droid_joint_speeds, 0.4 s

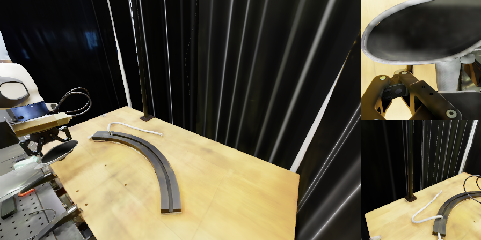R joints 6 -5 31 -167 -11 156 -43, 256 167 89, -2 -18 -98, -100 0 2, 70. Camera 243 -503 480, 67 57 -49, 64 -77 -3

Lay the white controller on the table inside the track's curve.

[-0.32, 0.19, -0.30, 0.11, -0.62, 0.23, -1.15, 0.65]
